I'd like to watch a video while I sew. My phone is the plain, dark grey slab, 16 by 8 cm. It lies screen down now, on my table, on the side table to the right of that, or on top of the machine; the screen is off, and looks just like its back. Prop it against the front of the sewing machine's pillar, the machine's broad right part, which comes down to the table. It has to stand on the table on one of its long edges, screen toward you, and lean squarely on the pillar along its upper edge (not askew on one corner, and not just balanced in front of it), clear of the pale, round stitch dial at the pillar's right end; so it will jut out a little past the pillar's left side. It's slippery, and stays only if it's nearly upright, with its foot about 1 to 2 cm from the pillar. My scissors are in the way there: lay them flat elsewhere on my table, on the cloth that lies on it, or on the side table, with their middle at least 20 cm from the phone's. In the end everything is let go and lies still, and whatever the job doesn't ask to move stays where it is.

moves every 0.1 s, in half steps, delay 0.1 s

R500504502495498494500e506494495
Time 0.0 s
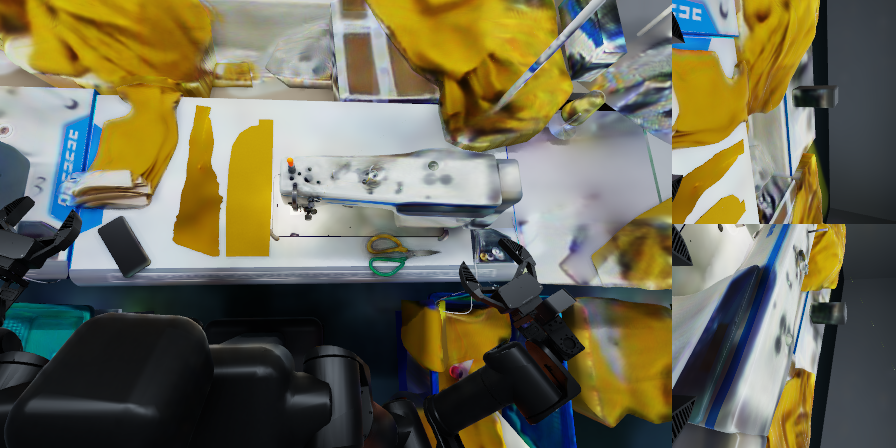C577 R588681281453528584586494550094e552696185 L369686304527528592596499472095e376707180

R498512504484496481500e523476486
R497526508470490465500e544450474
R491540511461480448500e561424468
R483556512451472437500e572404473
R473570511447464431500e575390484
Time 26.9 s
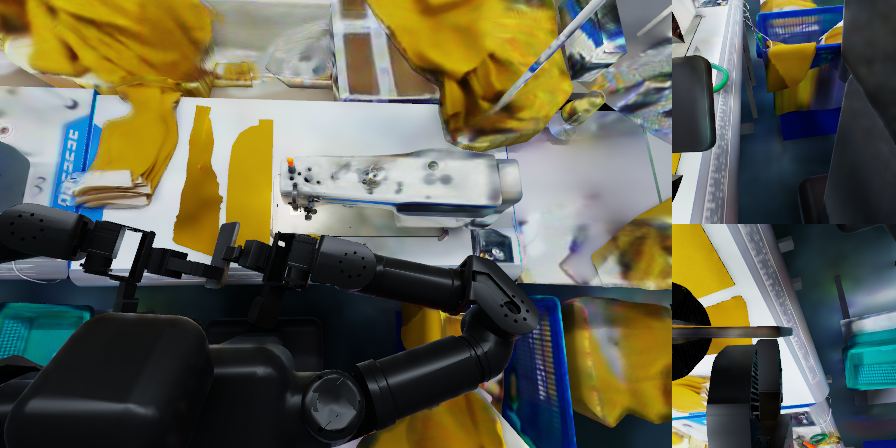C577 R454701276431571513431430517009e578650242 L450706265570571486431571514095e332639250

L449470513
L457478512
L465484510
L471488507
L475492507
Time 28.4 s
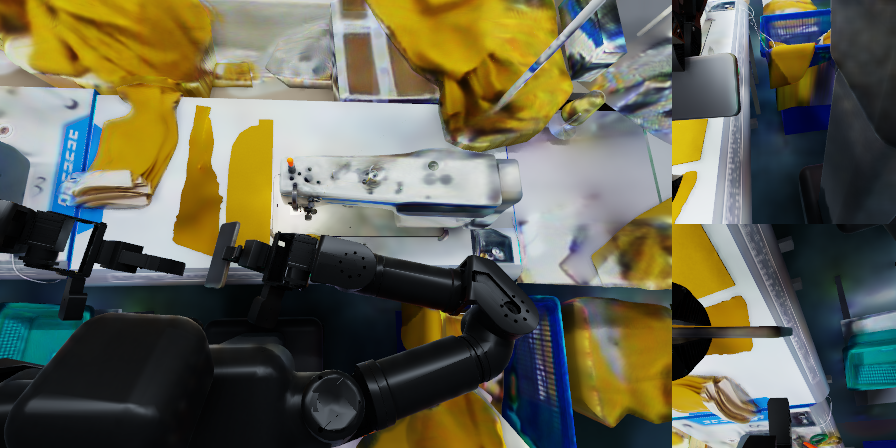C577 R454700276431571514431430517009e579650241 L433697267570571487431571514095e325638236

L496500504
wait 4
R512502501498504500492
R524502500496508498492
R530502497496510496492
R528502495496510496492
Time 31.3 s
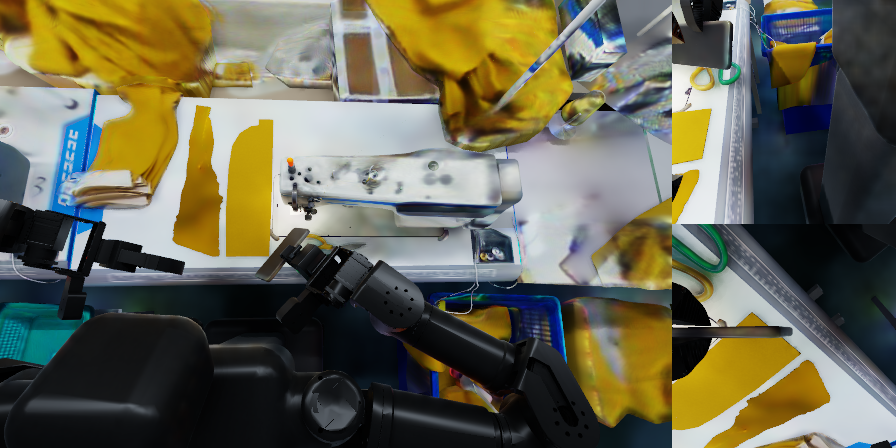C577 R488703276451583528439445557009e585635208 L433697267570571488431571514095e325638236

R528502499496510496492
R528502499496510496492
R526500499498510496492
R528502499498510496492
R528502499496510496492
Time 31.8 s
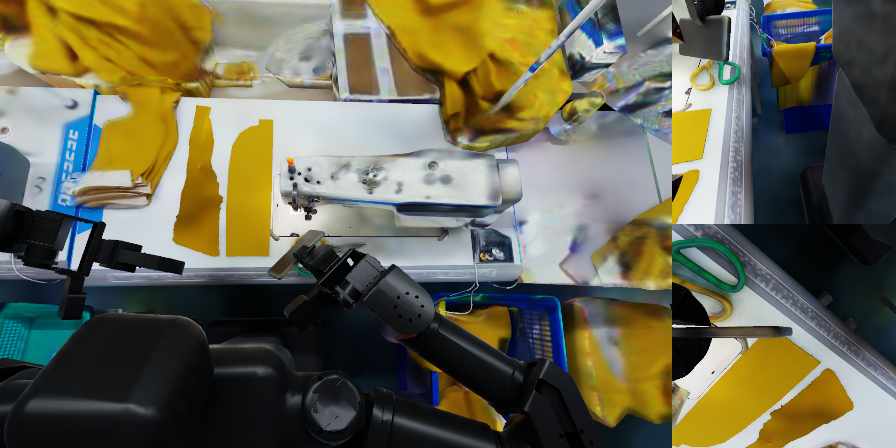C577 R496703276457585529443449564009e584633201 L433697267570571488431571514095e325638236

R528502499496510496492
R528500501498510496492
R528502499496512496492
R528502499496512496492
R528502499496510496492
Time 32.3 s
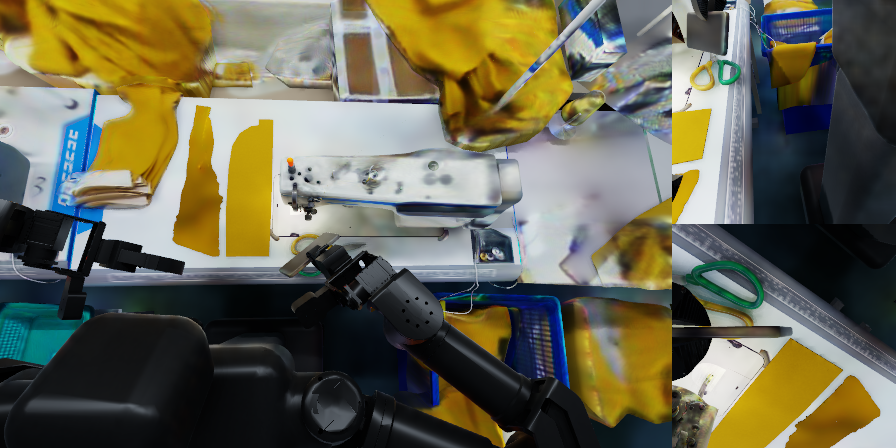C577 R503704276462588530448453572009e583631196 L433697267570571488431571514095e325638236

R528502499496510496492
R528500501498510496492
R530500501498510496492
R530502501496510496492
R530504503496512496492
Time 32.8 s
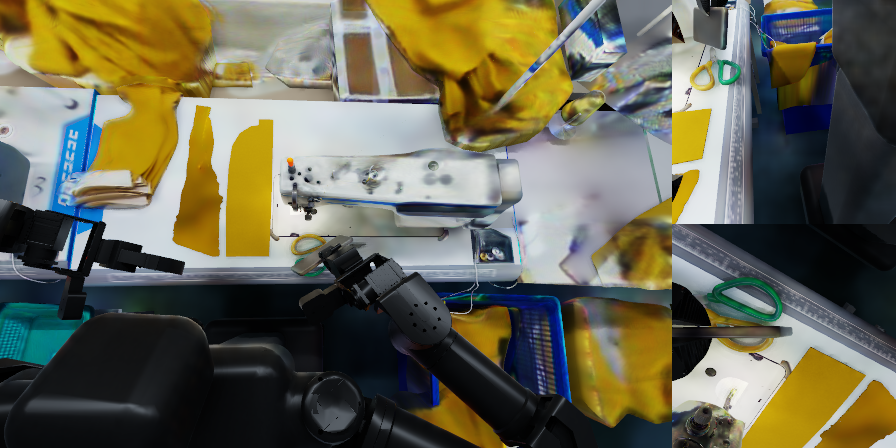C577 R510704276468590530454458578009e582629191 L433697267570571488431571514095e325638236

R530502503498512496492
R530502501498510496492
R530502501496510498492
R520502502498508498492
R520502502498506498492
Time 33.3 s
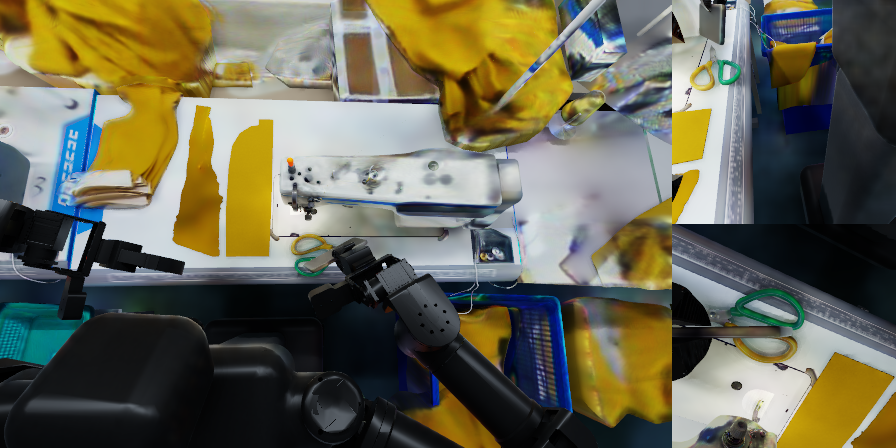C577 R518705276473592530461461583009e581628188 L433697267570571488431571514095e325638236

R524502500498508496492
R530502503496510496492
R528504503496510496492
R530504503498510496492
R530504501498508496492
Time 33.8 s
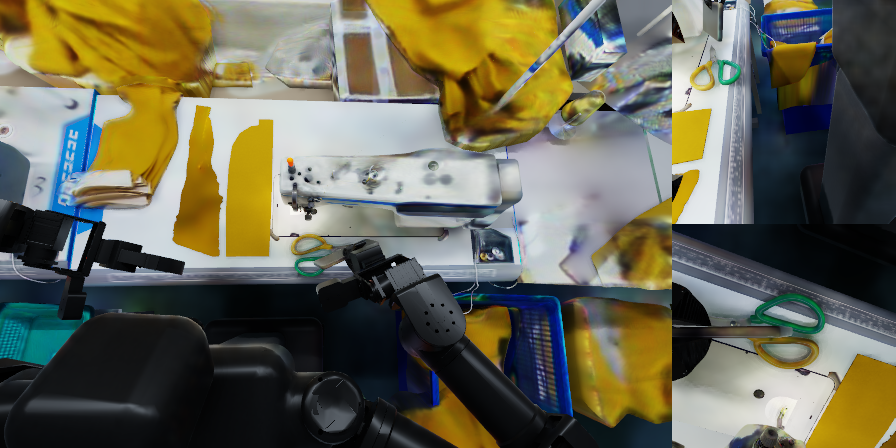C577 R524705277478593529466465587009e580627186 L433697267570571488431571514095e325638236

R526504501496508498492
R526504503496508498492
R528504503498508496492
R531506505498510496492
R530506503496508496492
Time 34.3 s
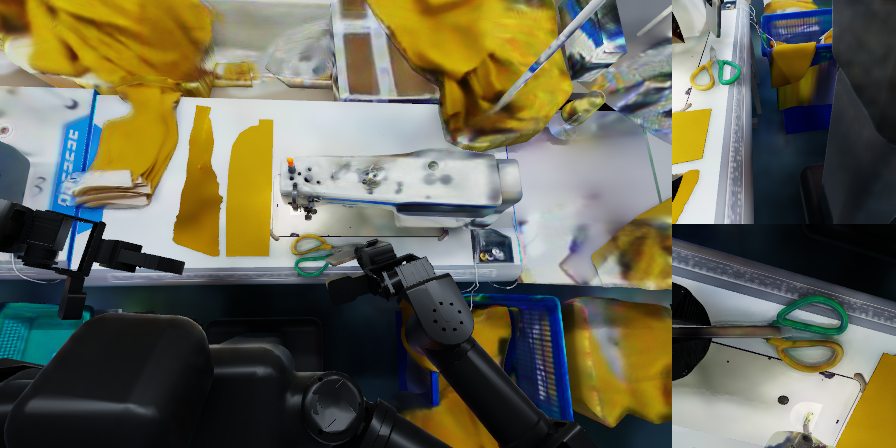C577 R531706278483594529472467590009e579627185 L433697267570571488431571514095e325638236

R530506503496508498492
R528506503498508498492
R530508503498508496492
R522506502496506498492
R522506504496506498492
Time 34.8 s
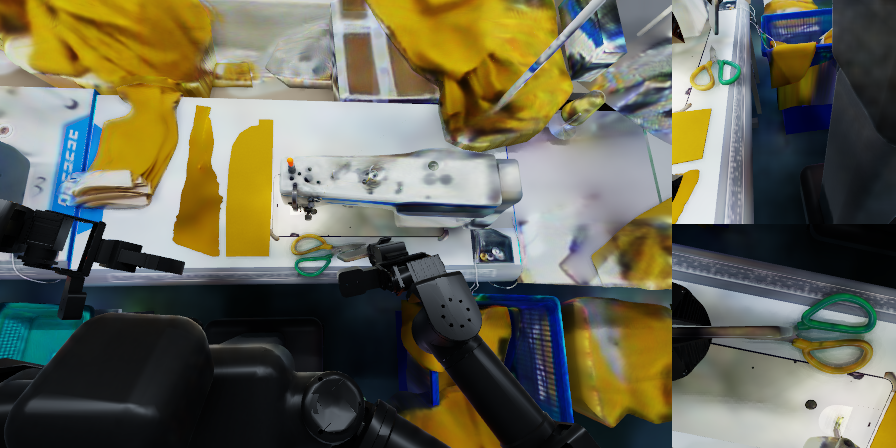C577 R539707279487595527478470593009e579626185 L433697267570571488431571514095e325638236

R525506506498506498492
R529508507498506498492
R529510505498506496492
R529510505498506496492
R529508505496506498492
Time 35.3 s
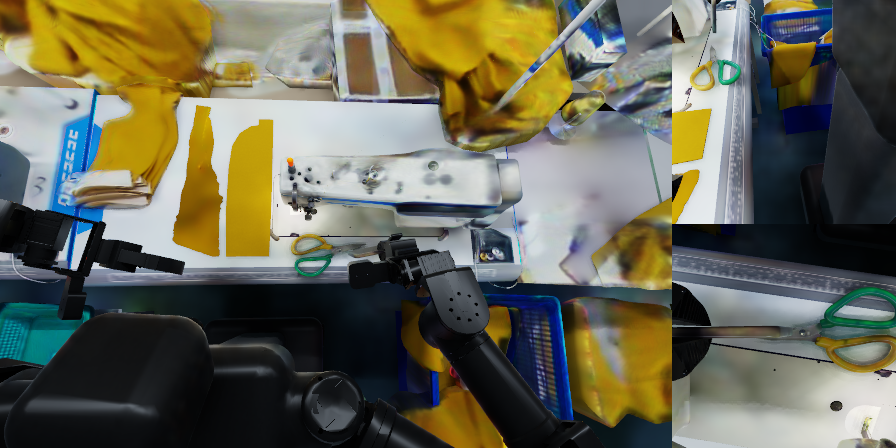C577 R545708280490596526483472595009e580626186 L433697267570571488431571514095e325638236

R529508505496508498492
R520508504
R520508504498504498492
R523510506
R527510507498504498492
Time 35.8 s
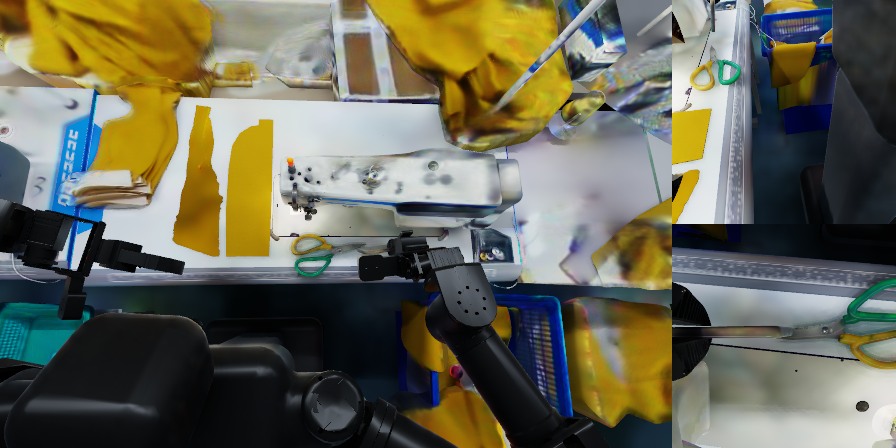C577 R552710282493597525487474596009e580627187 L433697267570571488431571514095e325638236

R527510507498506498492
R527510509498506498492
R529510507496504498492
R527510507496504498492
R521508506
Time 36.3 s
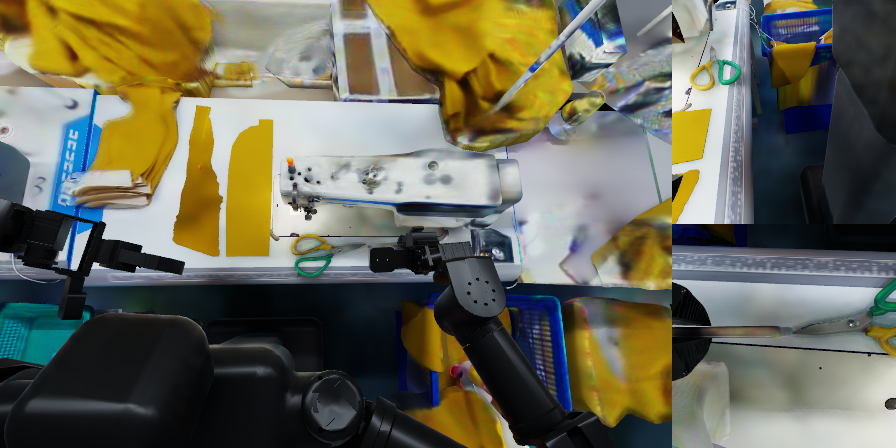C577 R558711284495597523492476597009e581627189 L433697267570571488431571514095e325638236

R519508504500502498492
R519508504498504498492
R517508504
R517508504498502498492
R515508505
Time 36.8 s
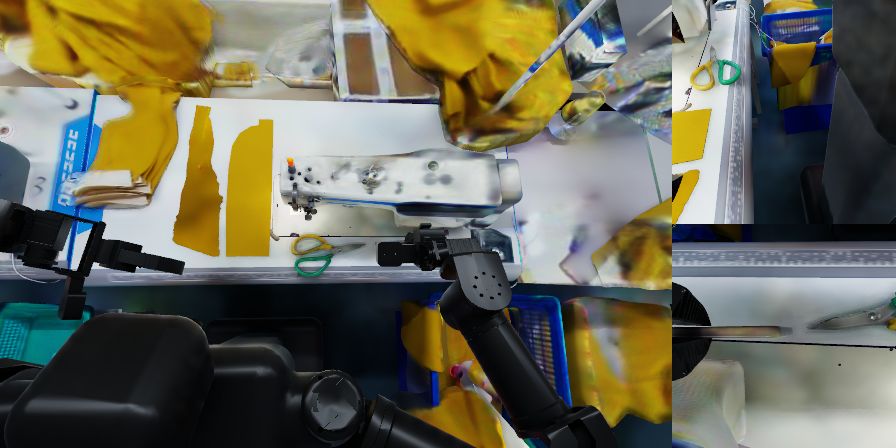C577 R563713286496597522494478597009e582628191 L433697267570571488431571514095e325638236

R512506503498502498492
R512506503
R512506503
R510506503500502498492
R508506501
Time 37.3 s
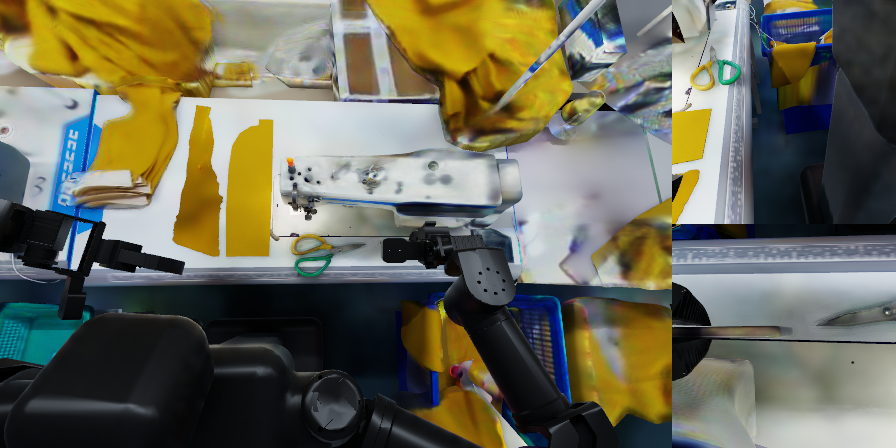C577 R566714287498598522496478598009e582628192 L433697267570571488431571514095e325638236

R506504501
R508504501
R508506501498502500492
R508506501
R508506501
